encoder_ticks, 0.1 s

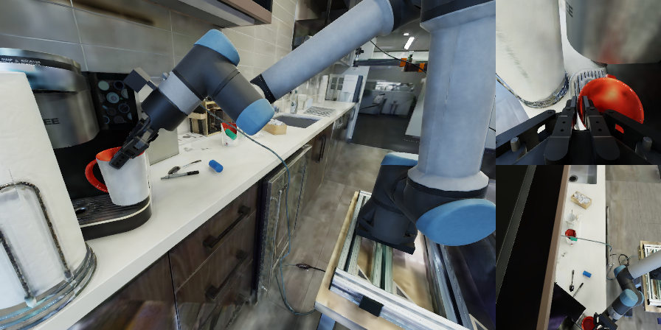R joints -156 -75 112 -168 -73 -22, 516 453 173, 47 53 -71, 78 -62 5, 8. Camera 108 650 334, 46 -79 -40, -85 -52 5
270,1189,3318,135,1220,1797,8

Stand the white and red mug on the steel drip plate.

293,1248,3246,141,1204,1815,0
